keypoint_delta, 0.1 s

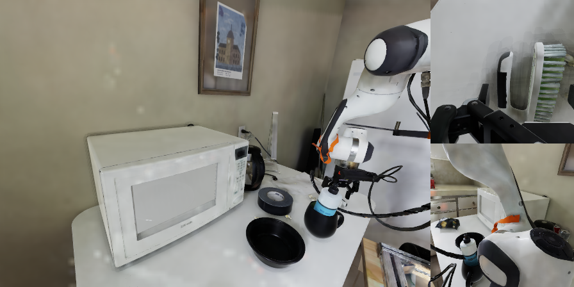R 611 467 721, 0 100 0, -99 0 12, 88. Camera 495, 1 29 96, 100 -4 0

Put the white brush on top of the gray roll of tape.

R501510502500500502500501501
